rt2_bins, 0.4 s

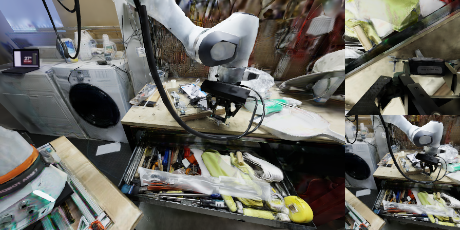R 559 -366 38, -2 -1 -100, 6 100 -1, 49. Camera 103 -462 372, 64 49 -60, 59 -81 -2

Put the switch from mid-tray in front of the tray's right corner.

0 128 128 128 128 129 128 226
